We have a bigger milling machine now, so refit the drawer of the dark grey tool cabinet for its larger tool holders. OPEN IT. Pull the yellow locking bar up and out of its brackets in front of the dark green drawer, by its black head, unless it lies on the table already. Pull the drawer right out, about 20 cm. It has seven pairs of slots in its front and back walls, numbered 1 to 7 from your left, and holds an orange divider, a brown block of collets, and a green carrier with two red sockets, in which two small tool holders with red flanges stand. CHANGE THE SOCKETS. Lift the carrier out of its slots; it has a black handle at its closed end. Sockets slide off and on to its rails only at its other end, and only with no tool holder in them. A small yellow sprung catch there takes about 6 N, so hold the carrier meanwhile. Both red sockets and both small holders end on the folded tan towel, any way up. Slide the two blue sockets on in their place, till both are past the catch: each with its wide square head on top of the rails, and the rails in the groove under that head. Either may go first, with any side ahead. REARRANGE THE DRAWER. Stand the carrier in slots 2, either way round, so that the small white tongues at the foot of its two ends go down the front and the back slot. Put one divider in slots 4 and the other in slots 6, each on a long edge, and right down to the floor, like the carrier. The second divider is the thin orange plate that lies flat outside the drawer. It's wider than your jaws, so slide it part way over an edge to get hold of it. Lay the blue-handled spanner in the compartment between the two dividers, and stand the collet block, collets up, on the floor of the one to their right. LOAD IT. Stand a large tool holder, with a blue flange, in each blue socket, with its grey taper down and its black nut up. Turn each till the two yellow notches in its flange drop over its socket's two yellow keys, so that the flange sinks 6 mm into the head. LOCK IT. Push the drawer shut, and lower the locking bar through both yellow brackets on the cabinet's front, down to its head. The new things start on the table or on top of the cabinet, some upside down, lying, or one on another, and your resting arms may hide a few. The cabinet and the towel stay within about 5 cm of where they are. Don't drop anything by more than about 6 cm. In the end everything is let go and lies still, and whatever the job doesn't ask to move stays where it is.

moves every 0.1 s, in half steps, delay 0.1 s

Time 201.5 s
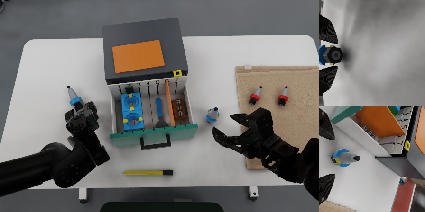C567 R544698320458564564583500555067e622603231 L421712339463565566413500451045e390626249

L498500500500498500460
L498500500500500500464
L498500500500500500472
L498500500500500500472
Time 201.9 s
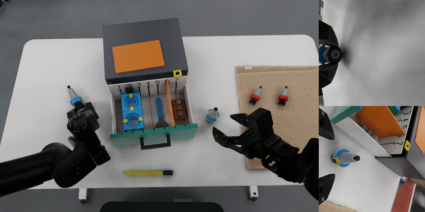C567 R544698320458564564583500555067e622603231 L421712339462565566413500451029e389625249

L498500500500500500472
L498490500
L498480500
L498462502
L499448504
L501456506506502485490
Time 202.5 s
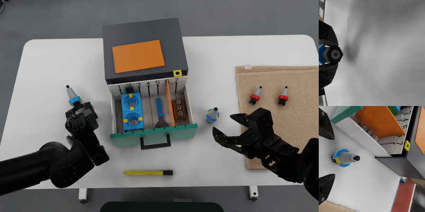C567 R544698320458564564583500555067e622603231 L421707338462565566413499451029e387623247

L503472506508506471490
L496482501510504465490
L498482498509502463490
L502478498509502463490
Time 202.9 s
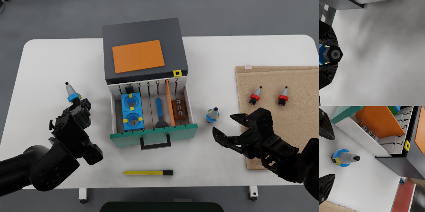C567 R544698320458564564583500555067e622603231 L423703338482568571414523455029e380618241

L502474498512500464490
L502472498512496464490
L504474498509496463490
L506470499509494463490
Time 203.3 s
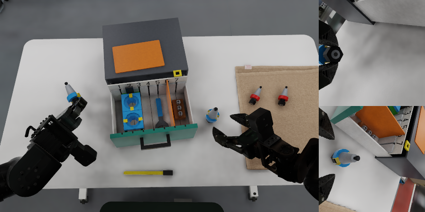C567 R544698320458564564583500555067e622603231 L424699337500566575424549457029e375615234

L506466499510492465490
L512466498510490465490
L512464498509488463490e490498471
L514462500507488463490
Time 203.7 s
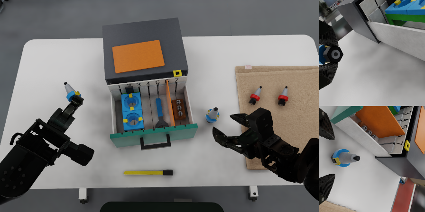C567 R544698320458564564583500555067e622603231 L427693337512560579443569456029e372613229

L512462500506486465490
L516460500506484465490
L520458499506484465490
L522458499504484465490
